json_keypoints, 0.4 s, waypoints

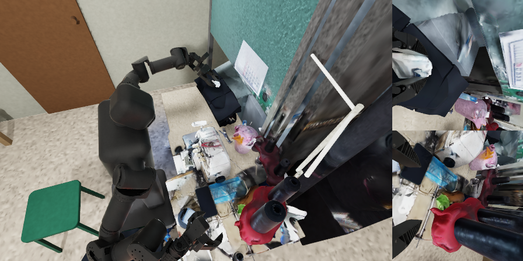R 261 -440 193, 74 31 -59, 39 -92 1, 94. L 582 388 164, 54 -68 -49, -79 -61 -2, 42. Camera 143 -580 1079, 17 56 -81, 96 -29 0
{"right": {"points": [171.7, -476.9, 263.6, 238.9, -387.2, 192.0, 283.3, -492.6, 193.1]}, "left": {"points": [517.2, 470.3, 223.0, 557.7, 369.5, 163.3, 606.5, 407.2, 164.7]}}

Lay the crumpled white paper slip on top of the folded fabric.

{"left": {"points": [522.0, 464.9, 195.9, 567.8, 368.3, 136.3, 605.9, 397.9, 137.1]}}
